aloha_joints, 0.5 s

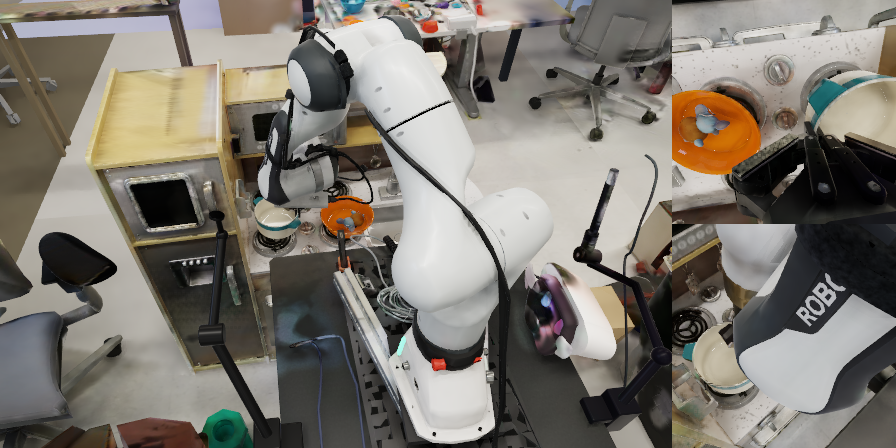R joints 28 50 -3 -116 6 174 22, 540 247 188, 13 6 -99, 4 100 6, 4. Camera -404 236 1169, 67 -7 -74, -10 -99 0
[0.485, 0.866, -0.046, -2.022, 0.104, 3.032, 0.387, 0.04]

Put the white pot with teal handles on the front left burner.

[0.510, 0.934, -0.059, -1.948, 0.105, 3.014, 0.407, 0.00]
